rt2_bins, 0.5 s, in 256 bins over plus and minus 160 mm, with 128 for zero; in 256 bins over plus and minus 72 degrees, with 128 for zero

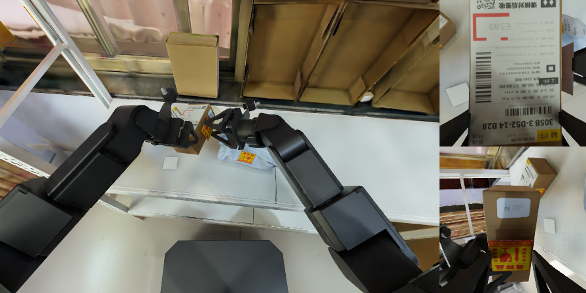R 537 43 198, 32 87 -37, -13 -35 -93, 47. L 511 120 185, 25 -46 -85, -32 -87 38, 72. Base. Camera 218 24 651, 50 0 -87, -1 -100 0

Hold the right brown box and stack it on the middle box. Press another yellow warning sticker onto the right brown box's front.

0 130 134 125 128 127 128 142 128 128 128 128 128 128 115 128 128 128
